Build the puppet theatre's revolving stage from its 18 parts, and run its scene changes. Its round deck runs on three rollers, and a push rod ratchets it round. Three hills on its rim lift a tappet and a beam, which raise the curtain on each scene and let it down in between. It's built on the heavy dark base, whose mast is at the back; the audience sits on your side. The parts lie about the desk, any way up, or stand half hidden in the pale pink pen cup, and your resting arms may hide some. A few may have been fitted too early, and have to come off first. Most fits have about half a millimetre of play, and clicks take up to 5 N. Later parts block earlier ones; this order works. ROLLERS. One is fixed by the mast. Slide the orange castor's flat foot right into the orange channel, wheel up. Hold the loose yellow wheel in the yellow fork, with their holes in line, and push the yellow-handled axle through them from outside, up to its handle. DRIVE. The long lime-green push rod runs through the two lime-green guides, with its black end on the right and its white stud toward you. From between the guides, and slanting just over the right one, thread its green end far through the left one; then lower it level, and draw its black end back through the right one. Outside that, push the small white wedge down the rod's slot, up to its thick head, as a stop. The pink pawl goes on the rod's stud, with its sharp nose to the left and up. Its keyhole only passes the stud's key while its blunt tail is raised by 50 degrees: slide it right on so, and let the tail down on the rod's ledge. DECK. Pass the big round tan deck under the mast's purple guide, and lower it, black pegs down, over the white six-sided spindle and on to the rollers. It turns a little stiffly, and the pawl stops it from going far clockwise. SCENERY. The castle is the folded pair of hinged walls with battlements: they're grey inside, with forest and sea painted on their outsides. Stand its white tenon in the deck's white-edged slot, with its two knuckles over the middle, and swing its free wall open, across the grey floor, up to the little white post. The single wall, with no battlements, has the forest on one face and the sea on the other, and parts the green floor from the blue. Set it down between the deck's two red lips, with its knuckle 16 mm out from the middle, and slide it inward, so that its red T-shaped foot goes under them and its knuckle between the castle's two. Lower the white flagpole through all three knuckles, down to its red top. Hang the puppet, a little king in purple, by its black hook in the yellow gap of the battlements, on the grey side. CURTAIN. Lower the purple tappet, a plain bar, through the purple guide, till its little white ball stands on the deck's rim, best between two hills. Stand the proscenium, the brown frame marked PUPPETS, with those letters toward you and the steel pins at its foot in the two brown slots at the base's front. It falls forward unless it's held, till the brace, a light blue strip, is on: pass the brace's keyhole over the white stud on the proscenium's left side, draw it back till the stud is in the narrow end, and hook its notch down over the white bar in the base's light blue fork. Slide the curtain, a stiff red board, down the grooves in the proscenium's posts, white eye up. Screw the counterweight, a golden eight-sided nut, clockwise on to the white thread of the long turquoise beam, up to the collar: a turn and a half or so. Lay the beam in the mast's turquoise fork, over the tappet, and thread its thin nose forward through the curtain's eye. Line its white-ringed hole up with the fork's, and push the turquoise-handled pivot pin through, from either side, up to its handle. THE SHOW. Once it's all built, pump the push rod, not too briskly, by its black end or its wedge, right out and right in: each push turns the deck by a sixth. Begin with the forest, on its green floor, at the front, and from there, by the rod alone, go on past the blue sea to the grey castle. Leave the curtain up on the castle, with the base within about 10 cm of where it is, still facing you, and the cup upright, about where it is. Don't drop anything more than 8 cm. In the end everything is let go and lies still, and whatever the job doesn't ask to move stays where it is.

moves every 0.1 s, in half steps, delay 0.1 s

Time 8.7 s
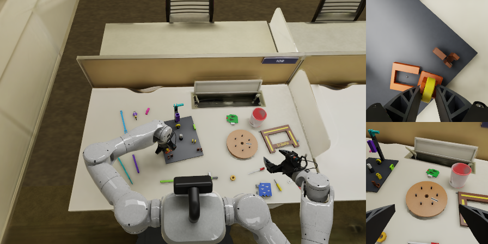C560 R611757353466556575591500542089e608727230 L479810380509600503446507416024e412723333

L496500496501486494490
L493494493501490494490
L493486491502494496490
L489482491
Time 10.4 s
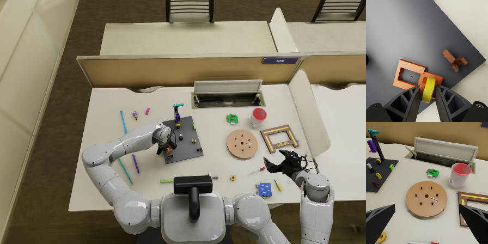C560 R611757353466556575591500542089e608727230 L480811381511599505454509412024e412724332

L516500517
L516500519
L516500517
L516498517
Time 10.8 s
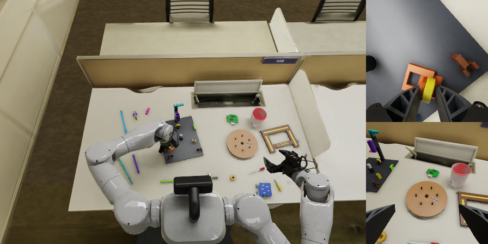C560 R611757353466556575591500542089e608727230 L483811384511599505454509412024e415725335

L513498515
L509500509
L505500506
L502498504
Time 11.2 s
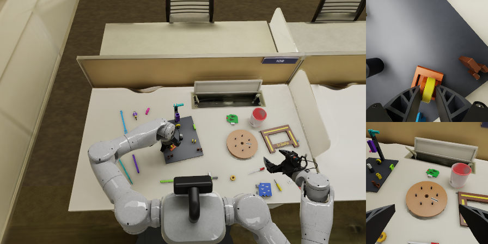C560 R611757353466556575591500542089e608727230 L485811386511599505454510412024e417725336

hold
hold
hold
L502498504
L502498504
L502498504
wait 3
L500498502500500500516
L500498502500500500516
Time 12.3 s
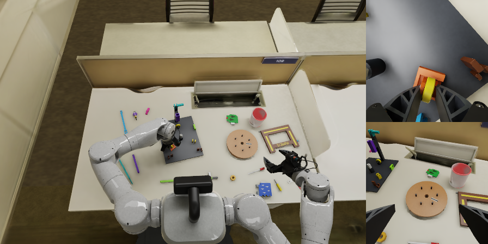C560 R611757353466556575591500542089e608727230 L485811386511599505453510412025e417725336

L500498500500500500513
L497506494
L497506494
L500504496
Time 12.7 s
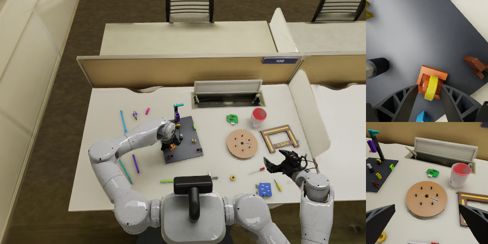C560 R611757353466556575591500542089e608727230 L485810387511599506453510412038e417725336

L500504496
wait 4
L498480498
L496458498
L481452510503484490500
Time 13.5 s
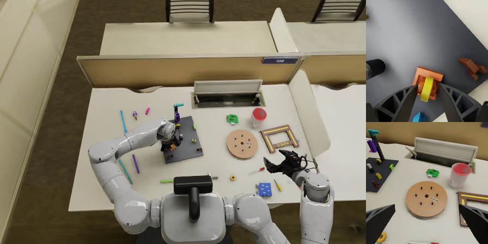C560 R611757353466556575591500542089e608727230 L485808385510599504453509412038e415725334

L467460515506466479500
L434486520509446467500
L412506525508436457500
L384520525506430457506
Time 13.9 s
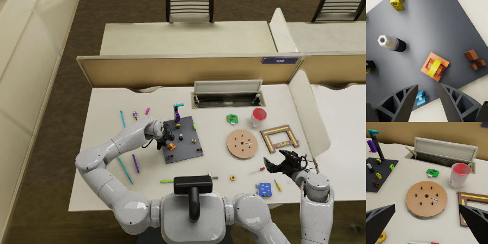C560 R611757353466556575591500542089e608727230 L475803390530594517489521403038e404725322

L376522528506430457506
L370524529506430457507
L364526529506428459505e467510405
L372526526506430459500e478508422
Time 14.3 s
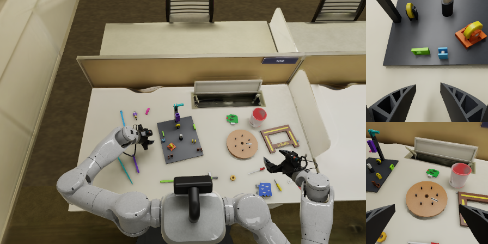C560 R611757353466556575591500542089e608727230 L451805398544579543545522413046e393728302

L379530520504430457500
L403528513502438462500
L425520511503446468500
L454514506504460478500
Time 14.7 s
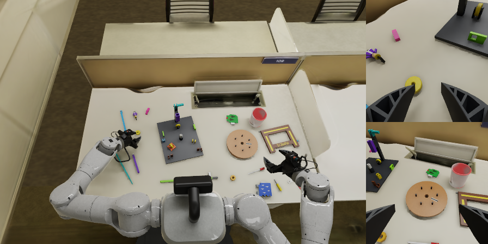C560 R611757353466556575591500542089e608727230 L432808403541563566583505444047e390728292

L470512501503474486500
L488504499501488492500
L494500499
L496496502
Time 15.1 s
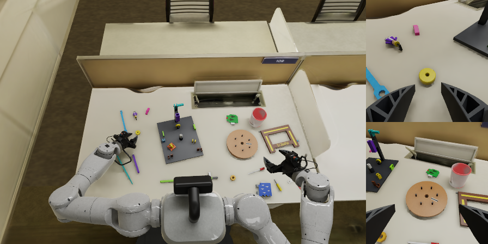C560 R611757353466556575591500542089e608727230 L429810403537560571589500454047e390729290

L498498502
hold
L498498502
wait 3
L505510514
L512520525
L521524530498500500494
L521524530498500500494
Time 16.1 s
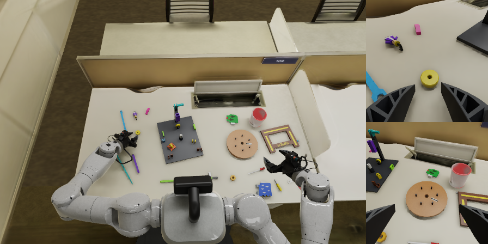C560 R611757353466556575591500542089e608727230 L430813407536561571589500454045e391732293

L518516524500500500495
L514514519
L507506509
L504502504
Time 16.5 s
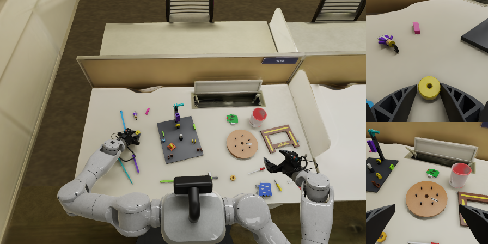C560 R611757353466556575591500542089e608727230 L432816411536561571589500455041e393736296

L502500500500502500460
L502500500500502500460
L502500500500500500471
L502500500500500500471
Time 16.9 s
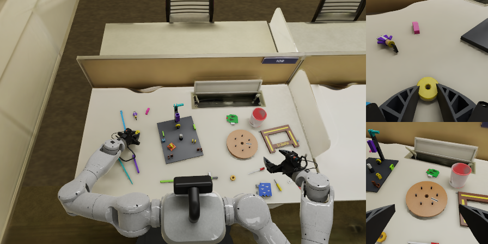C560 R611757353466556575591500542089e608727230 L432816411536561571589500454030e393736296

L502500500500502500471
hold
hold
hold
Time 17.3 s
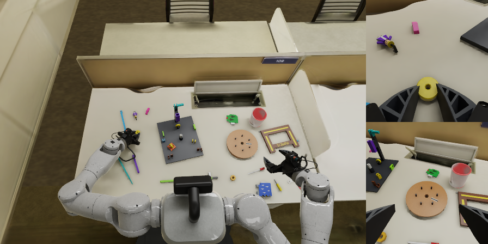C560 R611757353466556575591500542089e609726230 L432816411537561571589500454030e393735296

hold
R507514493492500497500 L500484500
R515526485485500493500 L500466500
R527548471477500490487 L498436502
R539566462471500487487 L496416504
R546582453469500487475 L494410505
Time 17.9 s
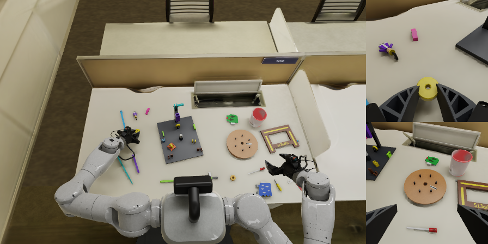C560 R617766347471569566591499541078e610722231 L433806410537561570588499453030e392731294

R549592449471500489481 L494414505
R551596447471502489474 L494436503
R551596445471502489482 L494452505
R551594447471500487479 L496478500
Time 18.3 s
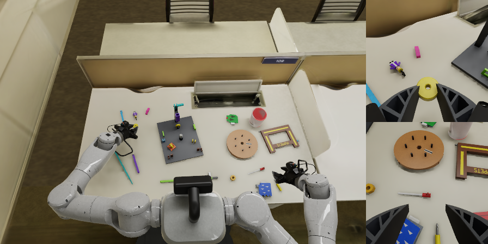C560 R627785337478584550591500541044e614716234 L432793411537561570589500454030e390726292

R551594447469500487487 L498490502
R542580454471500489493
R536570460473502489500
R525550471477500490500
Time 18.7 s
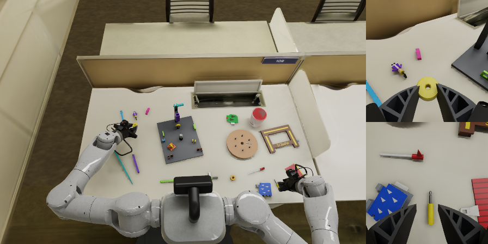C560 R637802327487594531591500540031e618712239 L432792411537561570589500454030e390726291

R516534480479500492500
R509518491489500495500
R504506498
R504502498
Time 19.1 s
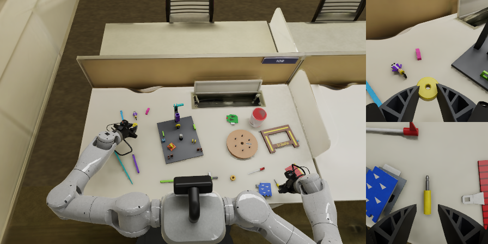C560 R639806325490597523591500541031e621712243 L432792411537561570589500454030e390726291

hold
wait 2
R500518502500500500495
R498536504500502500495
R495542507498502502494
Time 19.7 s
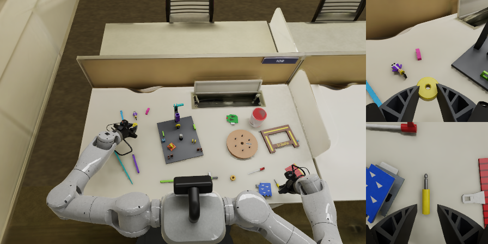C560 R639810325491597523592499540027e622712244 L432792411537561570589500454030e390726291

R495542509
R497532508
R495524507
R497512506
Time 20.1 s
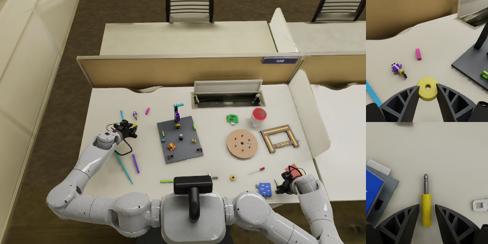C560 R639817326490597523592500540023e624715247 L432792411537561570589500454030e390726291

R498506502
R498504498500500500476
R498504496500500500476
R500504496500500498488
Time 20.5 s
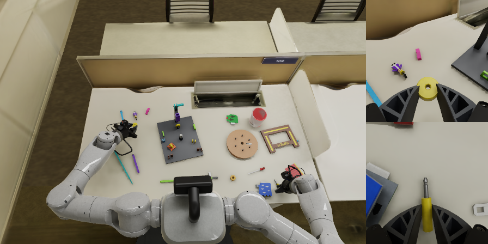C560 R638817327489597523592501540013e624715247 L432792411537561570589500454030e390726291

R500504496500500498488
R500504496498500500488
R500504496
R500504496
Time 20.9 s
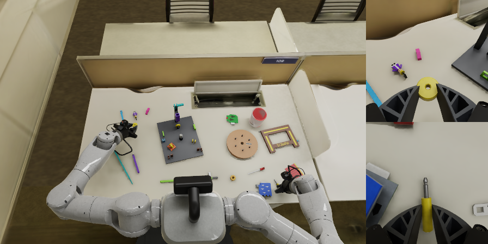C560 R638817327490597524592500540013e624715247 L432792411537561570589500454030e390726291

R500504496
R500504496
R500504496
R500504496
R500504496
R500504496
R500504496
R500504496
R500504496
R500504496
R500504496
R500486496 L510498497491492495490
R500468498 L520494496485486489490
R477446516 L548484495474480482490
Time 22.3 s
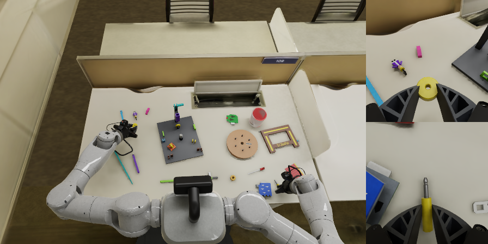C560 R638814326489597522592501540013e624714247 L433792410535564569591494459030e390726293

R457436528 L564484492464472477490
R424440548502494500490 L598474491459468472490
R407450559502490500490 L615472485455464470490
R394464569504478502490 L631472483457466470490
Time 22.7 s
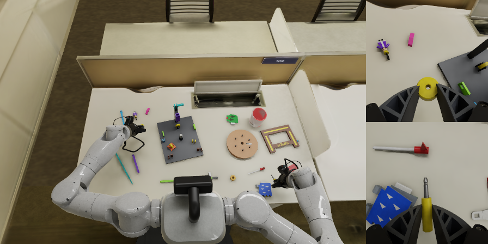C560 R625803334490597522591501541013e625714249 L449789407532578554594468491030e394731300

R392474571502468502490 L633476483457466472490
R392484569502464500490e536492585 L633482481459468472490e556548579
R390490571502462500490e536492597 L631484481461470472490e561548574
R390500563500462500490 L631496479459470472490
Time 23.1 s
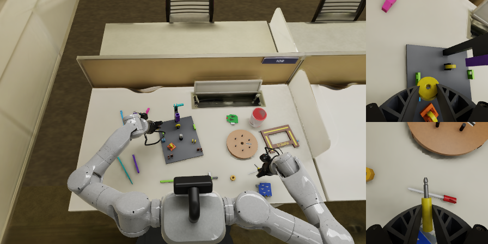C560 R604799348484597520579500562013e630715263 L474786403536585537583452529029e403739315

R392502565500464502490 L630502477457470474490
R390504565500464502490 L628508478457468472490
R394506567500464500490 L626514478455466472490
R394510565500464500490 L618530477453466472490
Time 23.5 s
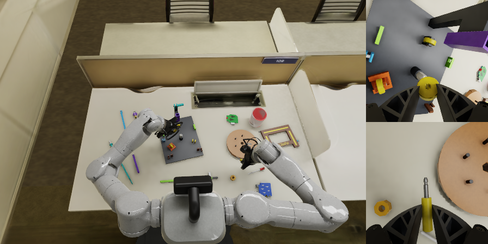C560 R582800361479597515560501580012e633716287 L498787399546586520561453564029e417746326

R394512567500464500490 L614542475451464471490
R394516565500464500490 L588552479455466472490
R394518563500462500490 L569552481461472476490e563562488
R396520562500468500490 L543544486470480483490e555556483
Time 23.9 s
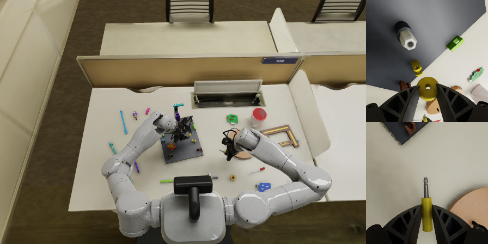C560 R561803374476597510538500593012e626717313 L516796396559580508533467588029e429754329

R396522562500474500490 L535534485477486486490
R407520553500484502490 L517520492489492493490
R420518546 L508508495
R443512536 L502502496e514514495
